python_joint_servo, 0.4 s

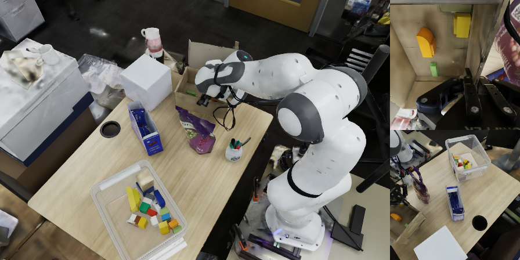R joints -47 0 18 -140 47 157 -78, 488 -261 148, 43 6 -90, -17 99 -1, 7. Camera 144 478 1163, 25 -49 -83, -89 -45 0
arm.servo_j([-0.821, 0.007, 0.306, -2.448, 0.816, 2.741, -1.368])
arm.gripper.move(0.007)

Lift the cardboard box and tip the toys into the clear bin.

arm.servo_j([-0.821, -0.015, 0.300, -2.446, 0.797, 2.719, -1.345])
